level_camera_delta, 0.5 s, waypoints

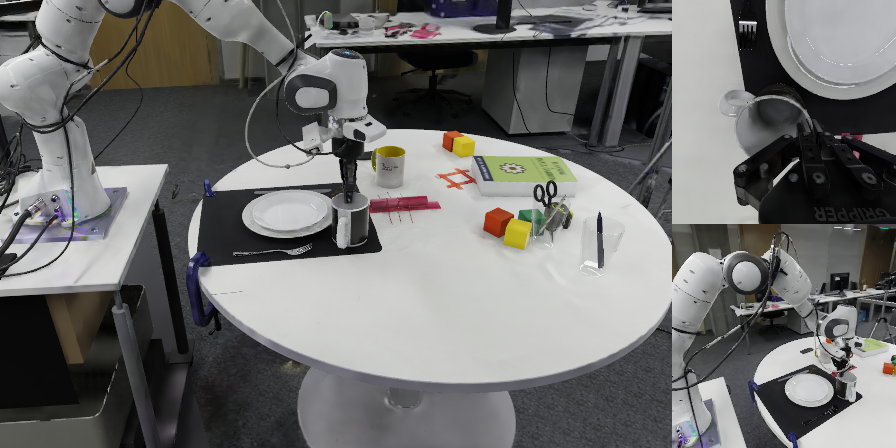R 28 641 1207, 2 100 0, -8 0 100, 6. Camera 734, 0 51 86, 100 0 0

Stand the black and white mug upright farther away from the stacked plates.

R499477496501500501494
